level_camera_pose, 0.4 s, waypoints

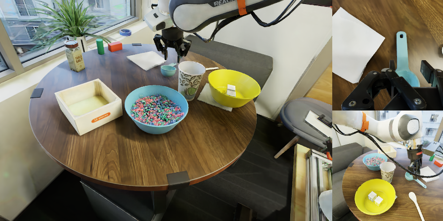R 56 330 683, 11 94 32, 96 -1 -30, 49. Camera 391, 6 67 74, 100 -9 0
R514583421511594532596499470049

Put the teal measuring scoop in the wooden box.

R515593425510594532596500471050
